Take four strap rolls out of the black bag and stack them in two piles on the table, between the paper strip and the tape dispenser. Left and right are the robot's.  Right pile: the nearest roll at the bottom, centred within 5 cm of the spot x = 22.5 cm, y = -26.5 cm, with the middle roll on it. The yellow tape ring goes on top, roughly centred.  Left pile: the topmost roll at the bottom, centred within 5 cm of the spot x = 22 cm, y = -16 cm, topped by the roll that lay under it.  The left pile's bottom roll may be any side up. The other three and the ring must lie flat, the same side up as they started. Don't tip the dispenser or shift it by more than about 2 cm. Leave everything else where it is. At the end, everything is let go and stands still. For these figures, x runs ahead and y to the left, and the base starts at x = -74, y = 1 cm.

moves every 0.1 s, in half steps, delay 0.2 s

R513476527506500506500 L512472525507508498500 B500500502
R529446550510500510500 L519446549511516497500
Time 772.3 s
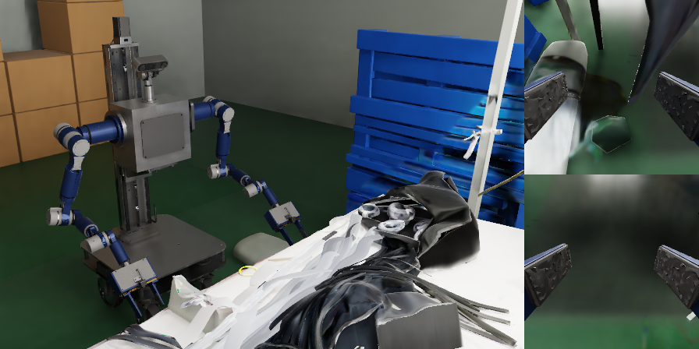C520 R402780663552569450431500428086e309728751 L543778794552566446428501431086e457727892 E500528

R539430560511498511500 L526434562514520497495
R538432562513498513500 L525434563517522497495
R538430564513498513500 L526430565517522494495
R539428566513498513500 L526430565518524495500
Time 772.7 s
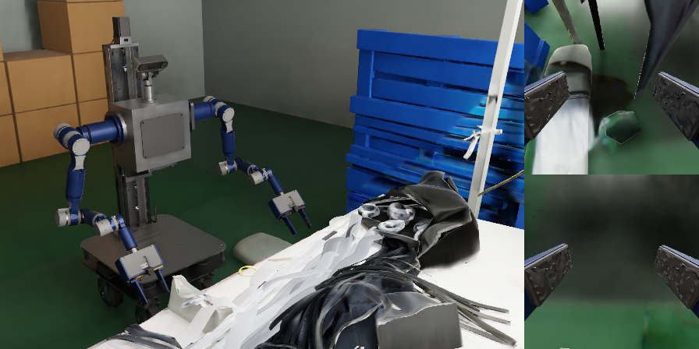C520 R406771674546577456431500427086e318728753 L547766804548570446420508440084e469723903 E500528

R541428567513500513500 L526428565518526495495
R542426566513500513500 L526426565518526495500
R542426566513498513495 L524428565520526497495
R539426566512498514495 L525426563521526495500
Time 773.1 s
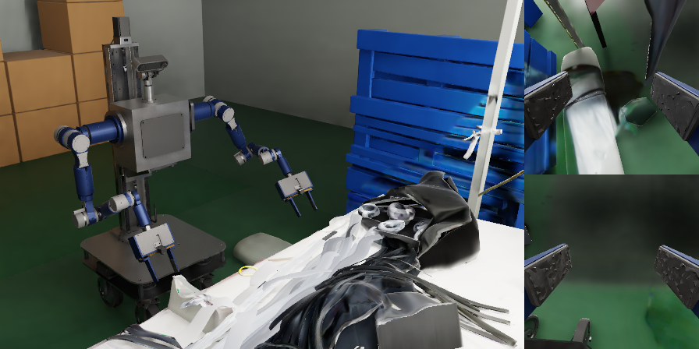C520 R414757689537586465432500427086e335725753 L553751817541575448412518456078e487708919 E500528

R539430566512498514500 L522426560521526495495
R541432564511498511500 L521428559521528495500
R538434562511500511500 L519430555521528495494
R536436560511500511500 L518432553521528495495
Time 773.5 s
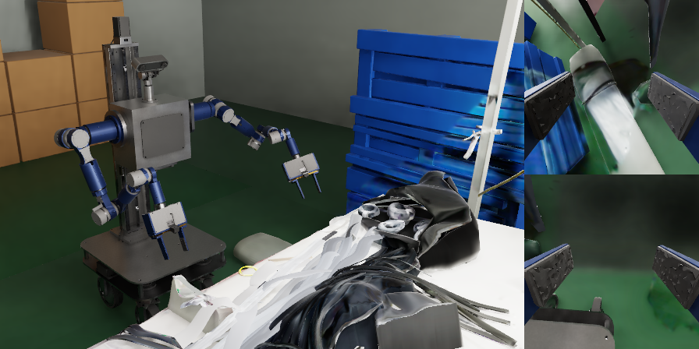C520 R421742703528592473433499426083e354717752 L558735830534581452406527478073e500689929 E500528

R535438559511498511500 L518432548521528495495
R533440557510498510500 L518434545521526495500
R532442553510500510495 L515436542520526494494
R530446549510500510495 L513438538520528494495
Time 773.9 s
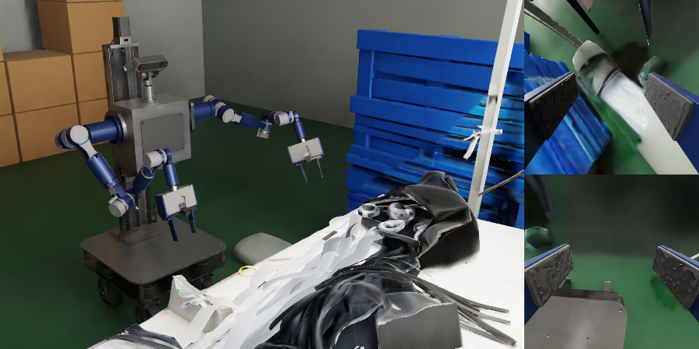C520 R428730716520596481433499425083e369706752 L562720841528587459405532503067e506675932 E500528

R528450546509498508500 L509442534521528495494
R526454545509498508500 L509444531521528495495
R525458541507500507500 L509448528521528495495
R523460536507500507500 L507452524520526497500
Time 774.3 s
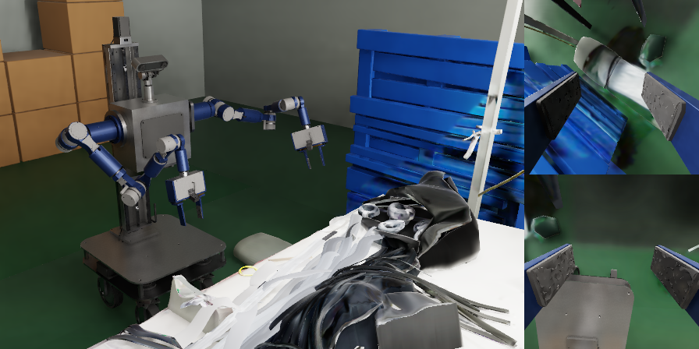C520 R434720727512599488434499425079e380695754 L565708850524591468410534527060e511663931 E500528

R520462534506500506500 L505454521518526495495
R519466532506500506500 L503456517520526494495
R517470528506500506500 L502462513520526494494
R516472527506500503500 L500464511518524495500
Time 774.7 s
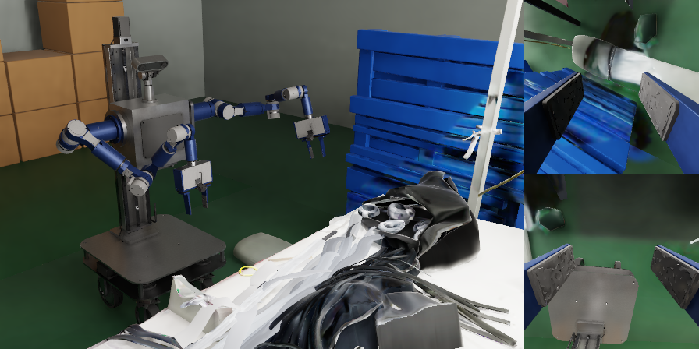C520 R438712734506600493434499425079e386685756 L566698855522595477419531550054e513647930 E500528

R514474522506500503500 L497468509518522495495
R513476521504502504500 L497470506518522495500
R512480520 L497474503517522497500
R512482517503500503500 L496478501517522497500
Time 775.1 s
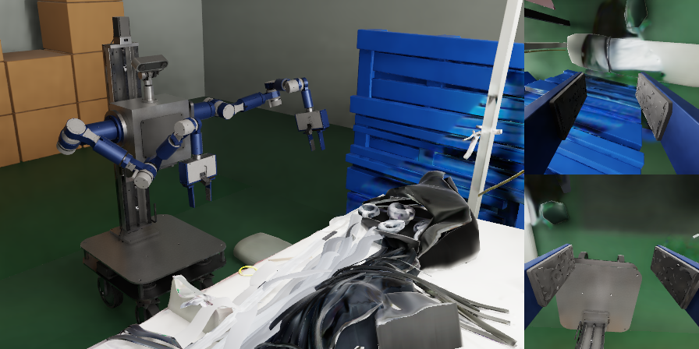C520 R440707739502600497433499425079e390678758 L566690857523596486431526567048e513631927 E500528

R512484514 L494482500515520496495
R510484513504500501500 L494484497514518497495
R506490508 L497492497508510500500
R503494503
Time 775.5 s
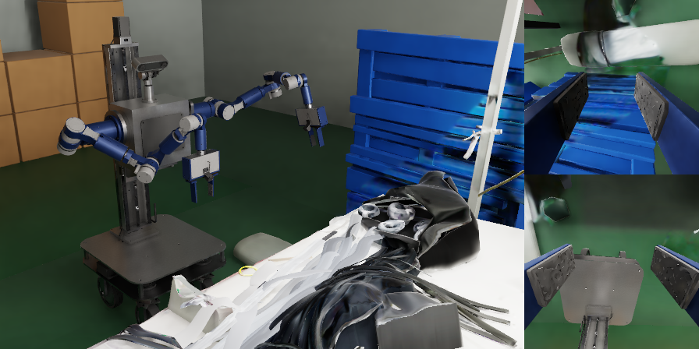C520 R442704743499600499433499426079e392673759 L565685857524597494443519580045e512620924 E500528

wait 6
B504498500
B509495499
B513493499
B516491499
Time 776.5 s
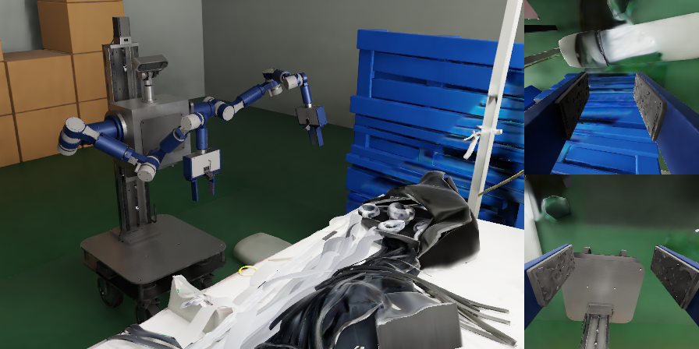C520 R443703743499600500433499426079e392672759 L565685857524597495445517582044e512617921 E500528

B517491499
B517490500
B517490500
B517490499
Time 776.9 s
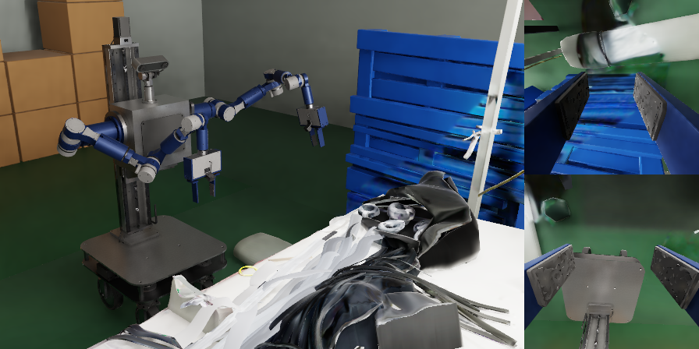C520 R444703739499600500433499426079e394672755 L566685853524597495445517582044e513617917 E500528

B517490499
B516491499
B516491499
B516491499
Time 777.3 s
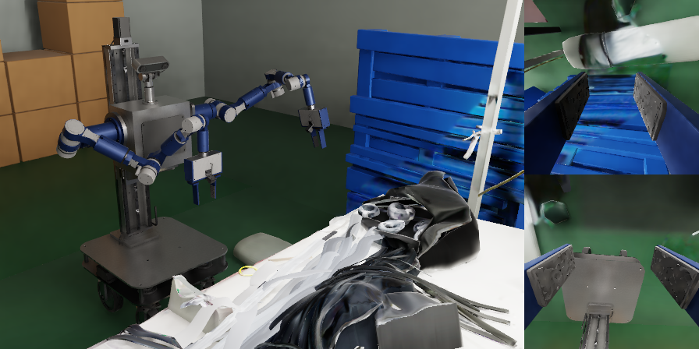C520 R445703734499600500433499426079e395672750 L568685848524597495445517582044e514617912 E500528

B517490499
B517490499
B517490499
B517490499
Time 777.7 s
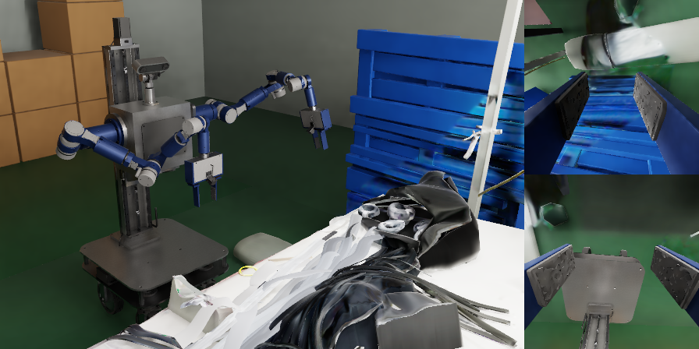C520 R446703729499600500433499426079e396672746 L569685843523597495445517582044e516617908 E500528

B517491500
B517491500
B517491499
B517490499
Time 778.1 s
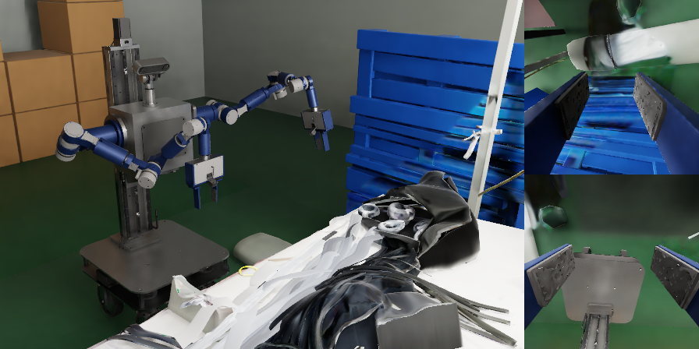C520 R447703724499600500433499426079e397672741 L570685837523597495446517582044e517617902 E500528

B517490499
B517490499
B516490499
B516490499
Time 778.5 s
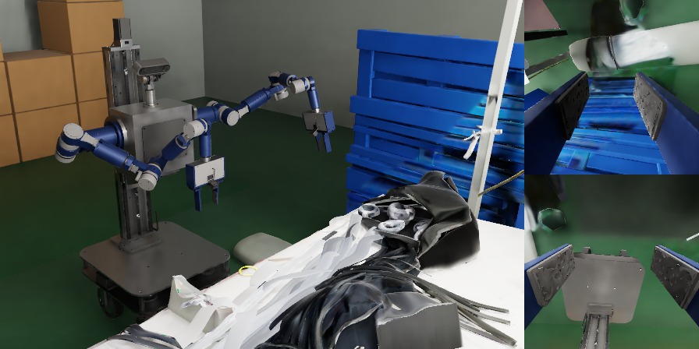C520 R448703719499600500433499426079e398672736 L572685832523597495446517582044e518617897 E500528

B516490499
B517491499
B517491499
B517491500
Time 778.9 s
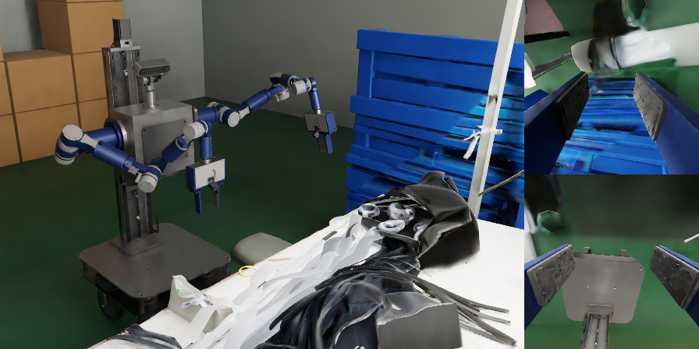C520 R449703715499600500432499426079e399672731 L573685827523597495446517582044e520617892 E500528

B517490499
B517490499
B517490499
B517490499
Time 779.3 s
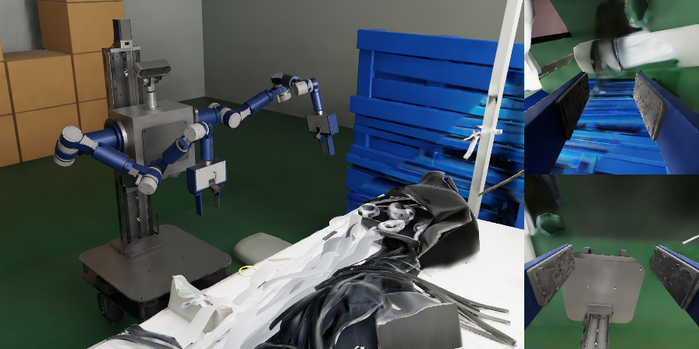C520 R450703710499600500432499426079e400672726 L574685822523597495446517582044e521617887 E500528

B517490499
B516490499
B516491499
B516491499
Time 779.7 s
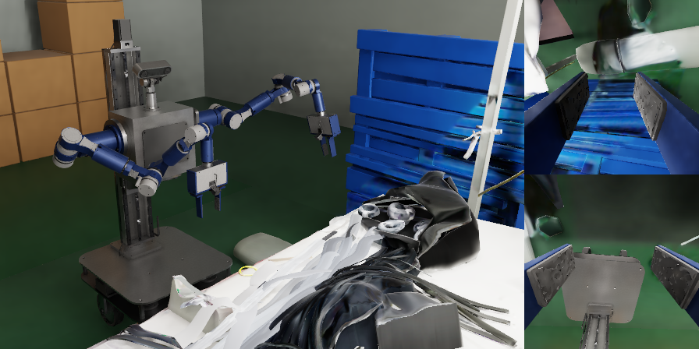C520 R451703705499600500432499426079e401672721 L575685817523597495446517582044e522617882 E500528

B517491500
B517490500
B517490499
B517490499
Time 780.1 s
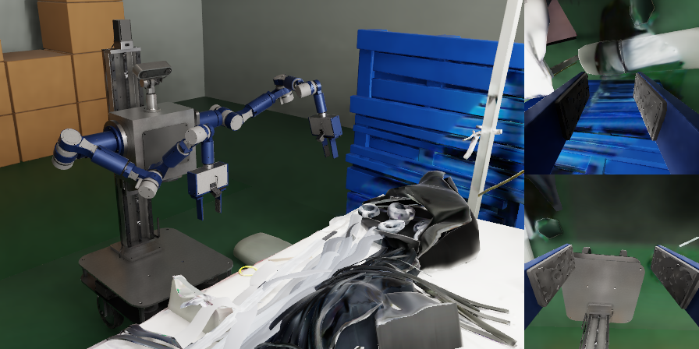C520 R452703700499600500432499427079e402672716 L576685812523597495446517583044e524617877 E500528

B517490499
B517491499
B517491499
B517491499
